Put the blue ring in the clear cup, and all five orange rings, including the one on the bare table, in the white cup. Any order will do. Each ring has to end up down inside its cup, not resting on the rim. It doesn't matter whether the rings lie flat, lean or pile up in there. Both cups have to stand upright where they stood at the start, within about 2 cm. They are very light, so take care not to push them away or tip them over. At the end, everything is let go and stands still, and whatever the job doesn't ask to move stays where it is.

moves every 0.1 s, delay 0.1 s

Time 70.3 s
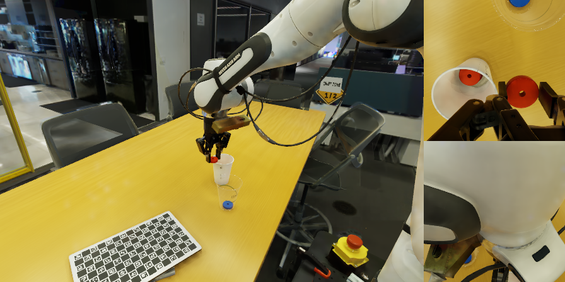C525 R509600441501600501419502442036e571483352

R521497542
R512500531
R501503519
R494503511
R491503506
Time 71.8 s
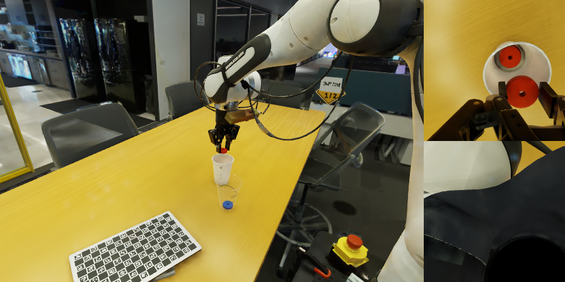C525 R515600453500600500419500441036e571486357

R502498499
R501498499
R501498498
R500498498
R500498498
R501498498
R501498498
R501499498
R501499498
hold
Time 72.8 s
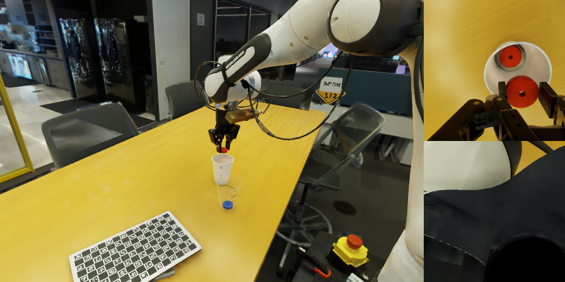C525 R515599453500600500419500441036e571486357

hold
R501501499
R501501499
R501505499
R501509499
R500516500
R499522502
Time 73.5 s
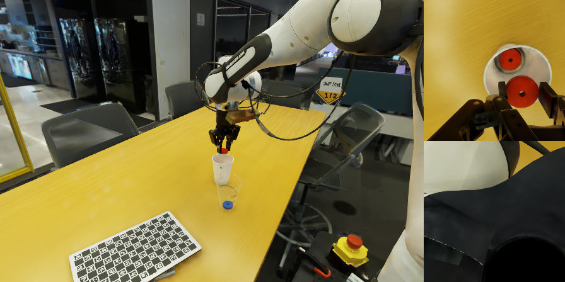C525 R516600452501600499419500441036e571486357

R498529504
R496534507
R495536508
R494535509
R494529509
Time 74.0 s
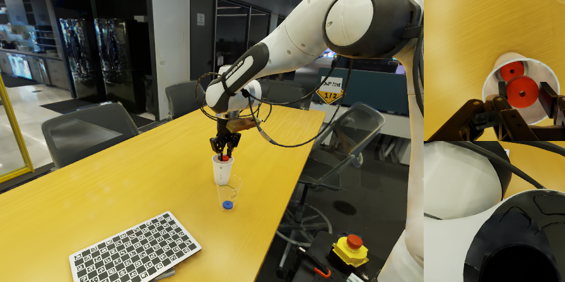C525 R517609451501600498419500441036e569488359

R494523509
R494515509502500502514
R494510508502500502505
R494500508502500502505
R494493508
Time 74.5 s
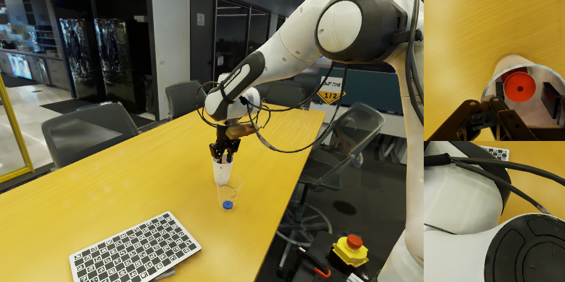C525 R517613451501600498419500442041e568489360

R494477508
R495461508
R496445506501500501540
R498435504501500500540
R499444504501500500539
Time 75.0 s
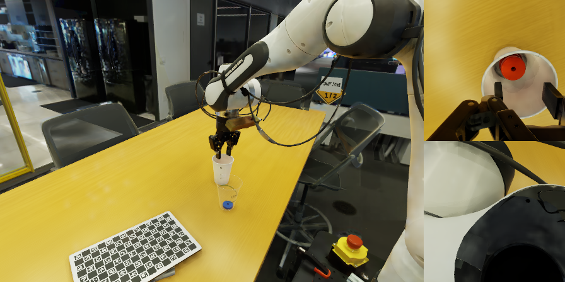C525 R516601452499600499419499441053e571486357

R500457504501500499530
R501478504501500499521
R501493505500500498512
R501501506
R501503507
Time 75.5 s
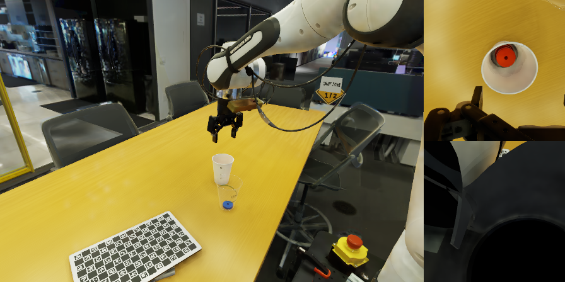C525 R516589451498600499419498441083e574483353

R500503508
R500502509
R500502509
R500502508
R499503506
R499502503
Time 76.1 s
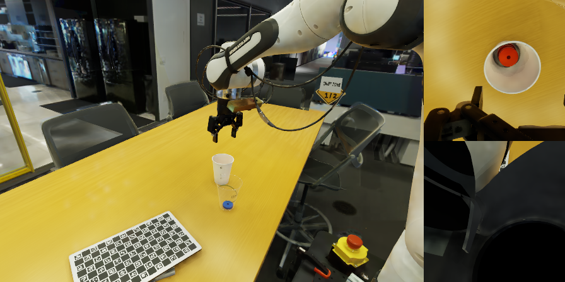C525 R516590453499600499419499441083e573483354

hold
hold
hold
R501499498
R501499498
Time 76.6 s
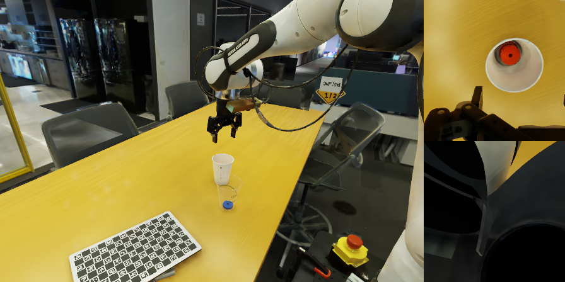C525 R516590453500600499419500441083e573484355

R501499498
R501499498
R501499498
R501499498
R501499498
R501499498
R501499498
R501499498
R501499498
R501499498
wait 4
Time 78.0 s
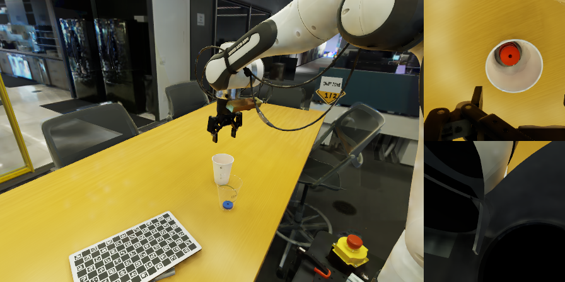C525 R516590453500600499419500441083e573484355

hold
hold
hold
hold
hold
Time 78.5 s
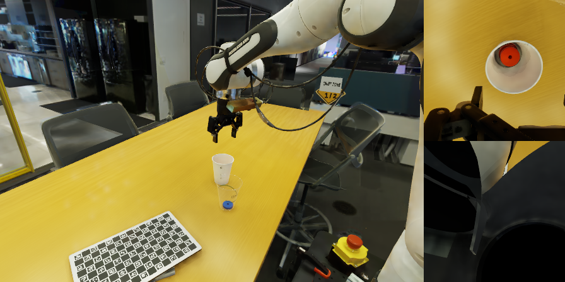C525 R516590453500600499419500441083e573484354

hold
hold
hold
hold
hold
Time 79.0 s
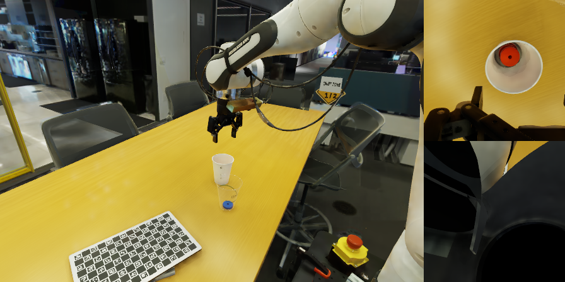C525 R516590453500600499419499441083e573484354

hold
hold
hold
hold
hold
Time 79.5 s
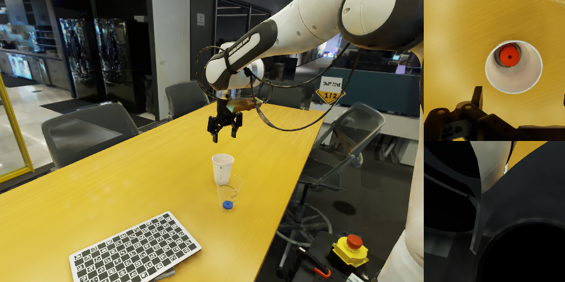C525 R516590453500600499419499441083e573484354

done
